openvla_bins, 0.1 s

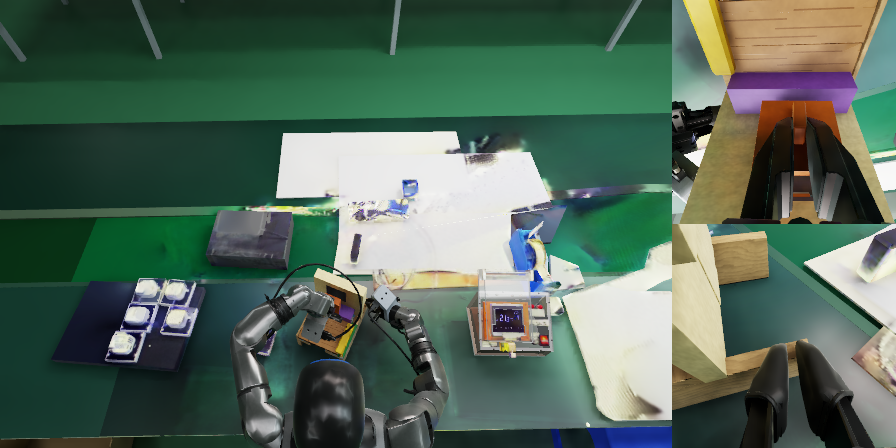R 97 238 1192, -67 -16 72, 62 -65 44, 7. L -23 233 1073, 13 28 95, -91 -34 22, 8. Camera 1178, -1 -57 -82

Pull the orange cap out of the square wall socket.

127 128 128 128 128 128 23 128 128 128 128 128 128 0
